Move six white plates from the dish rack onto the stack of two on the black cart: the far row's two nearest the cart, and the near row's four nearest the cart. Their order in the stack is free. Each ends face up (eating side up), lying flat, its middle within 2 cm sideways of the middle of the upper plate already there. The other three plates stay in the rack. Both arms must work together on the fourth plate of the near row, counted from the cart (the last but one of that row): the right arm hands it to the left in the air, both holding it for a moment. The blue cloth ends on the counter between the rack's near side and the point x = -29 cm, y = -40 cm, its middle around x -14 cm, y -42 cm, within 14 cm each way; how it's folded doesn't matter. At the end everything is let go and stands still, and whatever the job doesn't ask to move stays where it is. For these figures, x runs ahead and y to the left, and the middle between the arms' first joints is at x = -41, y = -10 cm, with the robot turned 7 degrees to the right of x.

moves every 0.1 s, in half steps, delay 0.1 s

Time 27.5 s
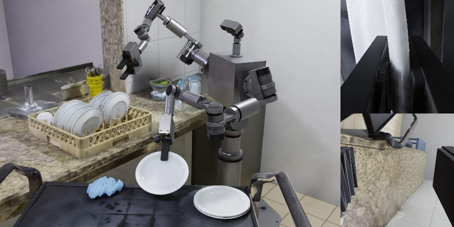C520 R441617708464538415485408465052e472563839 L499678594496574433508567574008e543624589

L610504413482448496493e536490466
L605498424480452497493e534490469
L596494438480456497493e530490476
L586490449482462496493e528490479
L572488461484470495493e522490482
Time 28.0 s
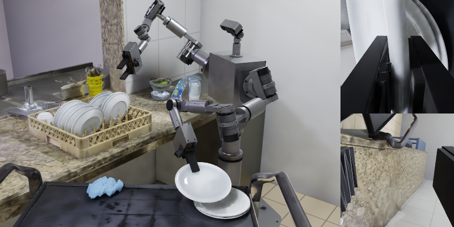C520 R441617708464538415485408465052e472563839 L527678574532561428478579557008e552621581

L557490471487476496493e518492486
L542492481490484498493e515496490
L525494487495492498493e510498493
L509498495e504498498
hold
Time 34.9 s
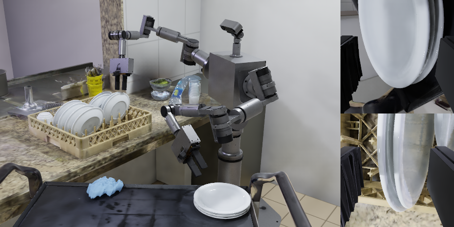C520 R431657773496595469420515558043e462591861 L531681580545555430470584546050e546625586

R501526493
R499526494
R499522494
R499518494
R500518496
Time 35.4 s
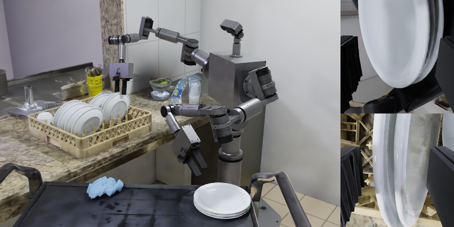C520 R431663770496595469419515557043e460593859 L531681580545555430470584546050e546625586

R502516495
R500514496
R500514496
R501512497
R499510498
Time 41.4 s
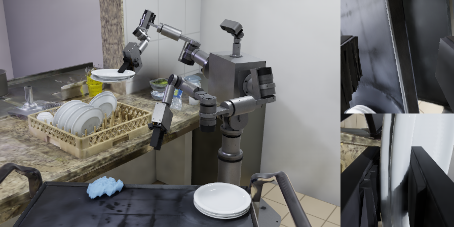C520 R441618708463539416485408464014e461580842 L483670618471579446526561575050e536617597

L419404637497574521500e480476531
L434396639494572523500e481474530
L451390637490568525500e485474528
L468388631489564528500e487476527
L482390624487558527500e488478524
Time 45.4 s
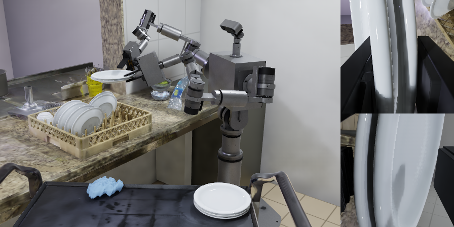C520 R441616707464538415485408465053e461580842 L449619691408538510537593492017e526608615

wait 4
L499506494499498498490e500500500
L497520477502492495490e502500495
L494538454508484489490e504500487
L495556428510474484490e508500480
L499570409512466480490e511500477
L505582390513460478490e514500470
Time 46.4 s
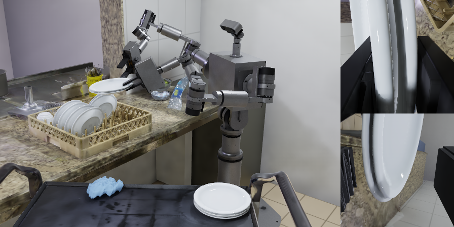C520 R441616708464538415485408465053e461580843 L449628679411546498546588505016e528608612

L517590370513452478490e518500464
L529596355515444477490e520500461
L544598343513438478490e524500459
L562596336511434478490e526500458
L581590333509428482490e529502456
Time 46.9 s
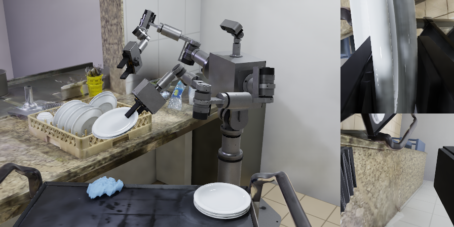C520 R441616708464538415485408465053e461580843 L457654640434566464551574544016e533607602

L600580335505426484490e530502458
L614570341502426486490e534500456
L626558351496424488490e534500460
L635546364492426488490e535500462
L641534379490430489490e535500462
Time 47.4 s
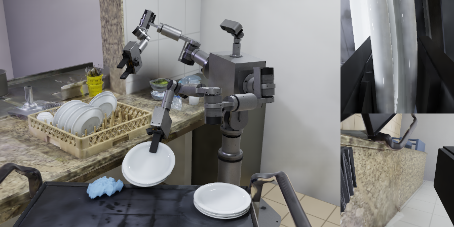C520 R441616708464538415485408465053e461580843 L488673598482573434515569571016e542608591

L640520395487434491490e536498464
L634510411483440493490e534498469
L625502428481446494490e531500473
L612496443483452493490e528500477
L597492457484460495490e526498480
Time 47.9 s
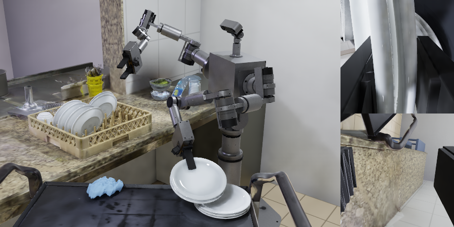C520 R441616708464538415485408465053e461580843 L524676573528562427480579559016e550607582

L576492468487470496490e520498486
L554492479490480494490e515500490
L532494488494488496490e506500495
L513500495e504500498
L504500500
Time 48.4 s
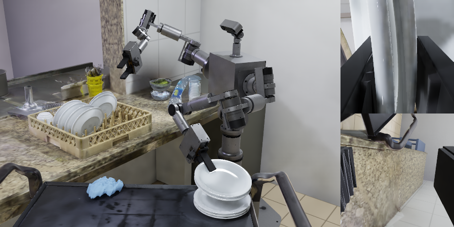C520 R441616708464538415485408465053e461580843 L539674567545554429471584545016e554607579

hold
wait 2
L503512496
L502524495
L503526496
L504526495
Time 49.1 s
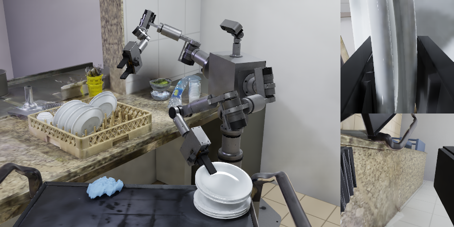C520 R441616708464538415485408465053e461580843 L539677566546554429471584545016e554608579

L503518496
L503518496
L502524495
L504526495
L504528495
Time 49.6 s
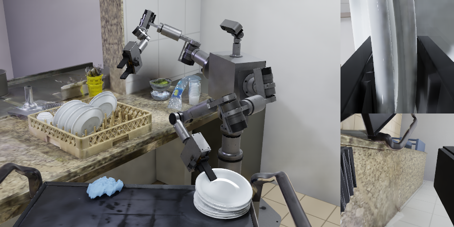C520 R441616708464538415485408465053e461580843 L540683565545554429471584545016e554611579

L503520496e500520500
L502512499e500518500
L502512499
L504502498499500498514
L504494495499500498514
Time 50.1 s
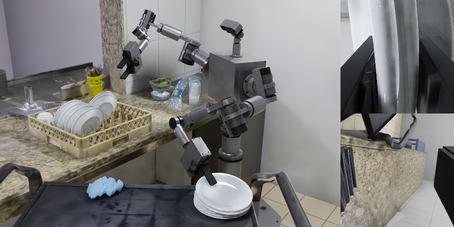C520 R441616708464538415485408465053e461580843 L540687564546553428471585544021e554613579

L500498500513500507500
L496502506525498514500
L496502509526498516500
L496502509525500519500
L493500513514500511500
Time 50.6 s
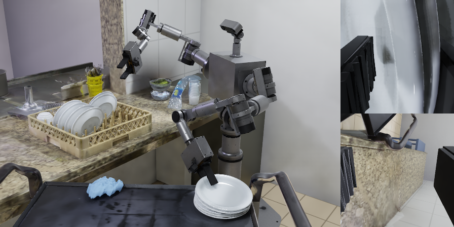C520 R441616708464538415485408465053e461580843 L540688566540568439463573557031e561610575

L489498519
L488500517
L488500517e488516506
L488502520e484518508
L491504518
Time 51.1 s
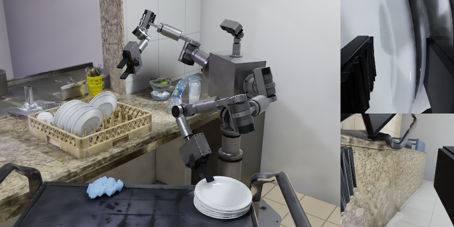C520 R441616708464538415485408465053e461580843 L536687570538572441461570560031e561610575

L492492515495500496519
L490482516489500492519
L488480517487500491500
L491484513489500492500
L491486513489500492500
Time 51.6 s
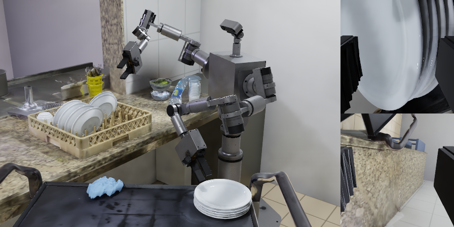C520 R441616708464538415485408465053e461580843 L534683574541565436465576554049e553612580

L490482516487500491500
L489482519487500491500
L490484516490500494500
L495494507
hold
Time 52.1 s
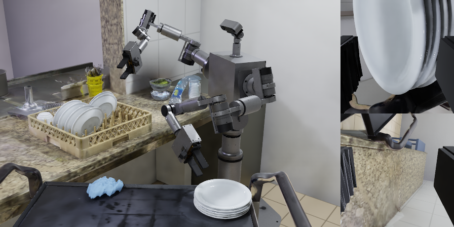C520 R441616708464538415485408465053e461580843 L531679578546555430470584546049e545613586

hold
hold
R488508506502506495500e499500498
R455528525504522478500e500500500
R419552552505542457500e499502503
R398574581507558443500e498504505
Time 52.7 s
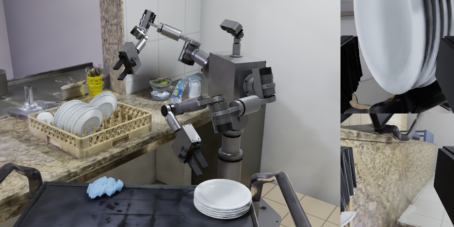C520 R434620712459545420469411466053e461580843 L531679578546554430470584546049e545613586

R397590606508572431500e499506507
R411596626506582423500e499506507
R434592635503584422500e498506510
R463582635504586424500e498506510
R489566624504582428500e499506507
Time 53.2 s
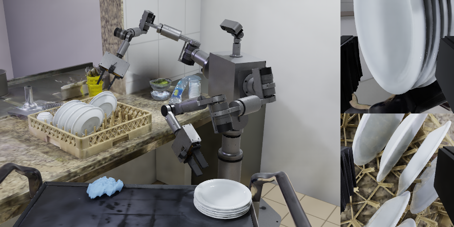C520 R412645744459580457409460512053e461582845 L531679578546554430470584546049e545613586

R508548604501572436500e500504509
R517530581501560448500e500504509
R516516557502544463500e501502506
R511508530501526479500e499502503
R504502512501510493500e500502500
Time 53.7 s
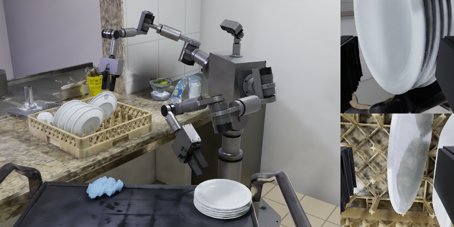C520 R414655767485596476422504562053e461583847 L531679578546554430470584546049e545613586

hold
hold
hold
hold
R500512496501498502481
R500524491501498502481
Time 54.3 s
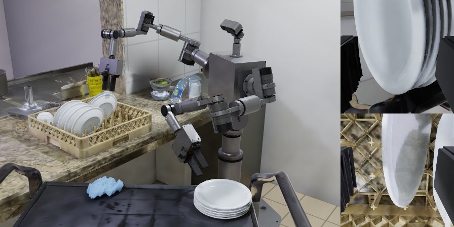C520 R414656769486596477424505565046e460583847 L531679578546554430470584546049e545613586

R501526493503498501495
R499526494
R497526495
R498524496
R498522496
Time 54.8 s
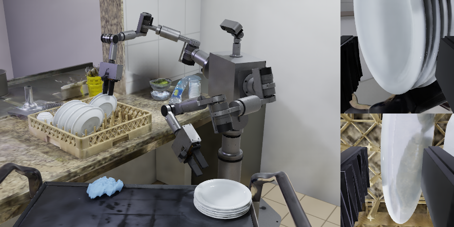C520 R414662767486596477423504564035e459585845 L531679578546554430470584546049e545613586

R498520496
R498518496
R498516496
R498514496
R499514498
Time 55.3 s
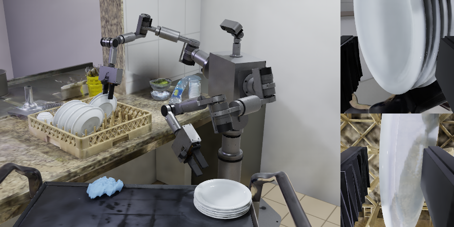C520 R413667765486596477423504564035e458587844 L531679578546554430470584546049e545613586

R499512498
R499510498
R500506500500500500465
R500502500500500500465
R500500500500500500492
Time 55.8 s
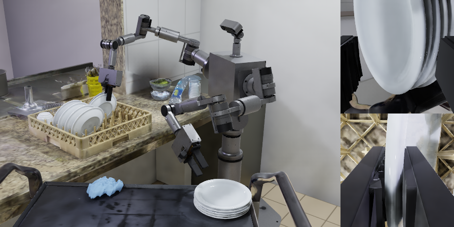C520 R413670765486596477423504564008e458588843 L531679578546554430470584546049e545613586

R498500501500498500493
R498500501500500500493
R502488499
R504476498
R502472495
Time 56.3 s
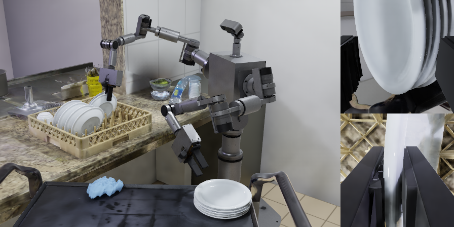C520 R414669764486596478423504563008e458587843 L531679578546554430470584546049e545613586

R501480497
R499492498
hold
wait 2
R503472496492498502493e507492519
R516406492475494504493e522474561
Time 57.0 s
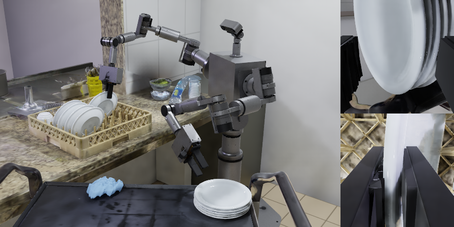C520 R414665765486596477423504563008e460585845 L531679578546554430470584546049e545613586

R536338491455490505493e543464602
R552306496445488508493e557470621
R556322508451488509493e556486611
R541382510468492507493e540498574
R516456505488498504493e516502528
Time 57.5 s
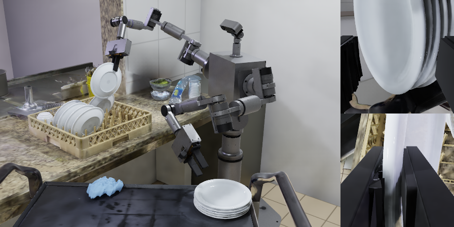C520 R425625764485579441417522551008e470580867 L531679578546554430470584546049e545613586

R503492501
hold
hold
hold
R498502496500498504493e500500500
R494508488503492514493e496500493
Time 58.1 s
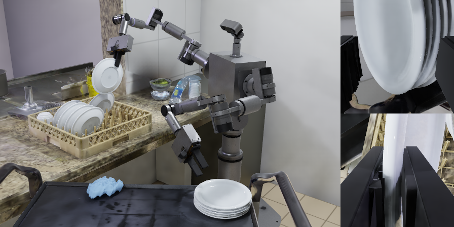C520 R426621764484577439416522549008e471580870 L531679578546554430470584546049e545613586

R489516474509482527493e488500481
R484520459514474540493e483500471
R483520444515466551493e482500464
R486516433515460560493e480502461
R493512420516454566493e477504455
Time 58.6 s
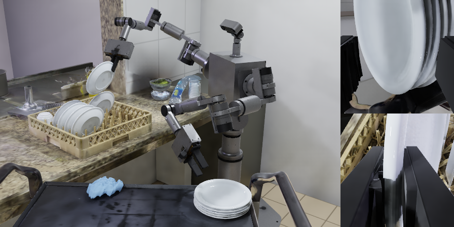C520 R421625754469575441406484528008e468580864 L531679578546554430470584546049e545613586

R505502408517448568493e477506451
R519494401513446570493e476508449
R535488397510446569493e478512453
R549484401508448565493e481514454
R558480406504450561493e483514457
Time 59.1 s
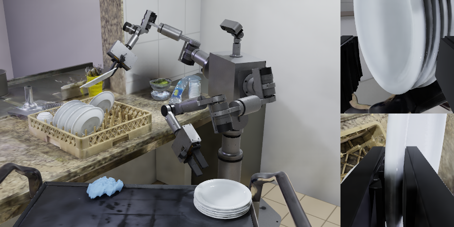C520 R425623727456556430436426480008e462582852 L531679578546554430470584546049e545613586

R561480417502456553493e485514463
R559482434500464545493e488512468
R548486453498474532493e491510478
R529494474500484518493e495506487
R512498492501494506493e498502496
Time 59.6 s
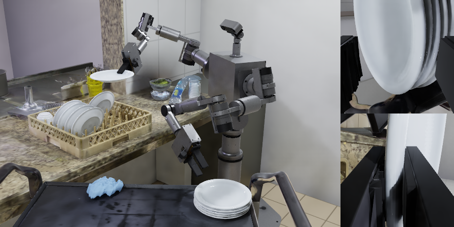C520 R440618709463540416483408464008e459585843 L531679578546554430470584546049e545613586

R502500499
hold
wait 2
L496500502500504500500e498500501
L482500509504510500500e496500505
L464502518510518502500e493500508
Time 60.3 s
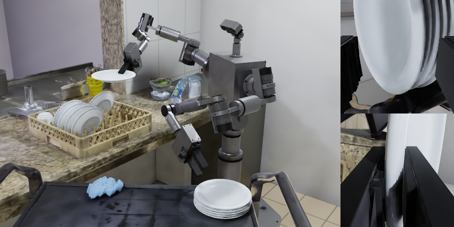C520 R441618708464540416485408463008e459585843 L531679578545555429472584547049e545613587

L447502529513526503500e489498510
L433500541517534503500e486498516
L419496552520542503500e484496517
L409490564518550504500e481496521
L402482577518556504500e479496524
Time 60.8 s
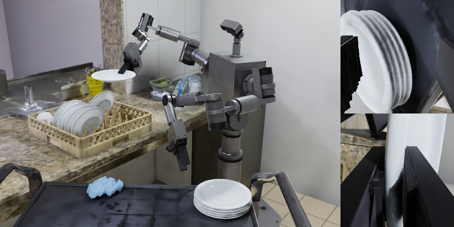C520 R441618708464540416485408463008e459585843 L513679589520566428489575565049e541613590

L398474590518560504500e478496527
L395464603515564508500e479494529
L397452615512568510500e477494530
L402440626507572510500e476494532
L411430633505572513500e479494533
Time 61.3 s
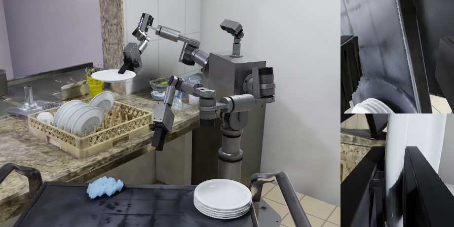C520 R441618708464540416485408463008e459585843 L485669616473576440529566570049e535612598

L422418638501572515500e479494533
L436410638496570518500e479492533
L451404637493566522500e481492534
L465396634491562522500e483494533
L478396625490558525500e484494531
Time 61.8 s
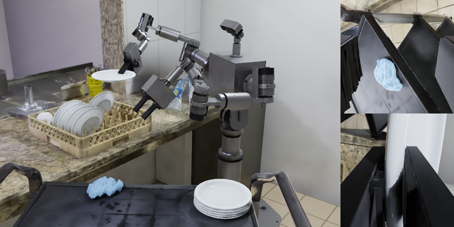C520 R441618708464540416485408463008e459585843 L466646653431566471556574537049e530610607

L489400615490552525500e487494527
L500404601489544523500e489494526
L507412589489538523500e489496523
L510426573490532521500e492496520
L512440554493526517500e496498513
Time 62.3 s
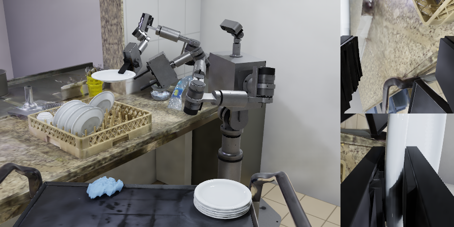C520 R441618708464540416485408463008e459585843 L464620682412547501547588504049e526608614

L510456538496518513500e496498509
L506476521497508508500e497498508
L502490508e498498505
hold
hold
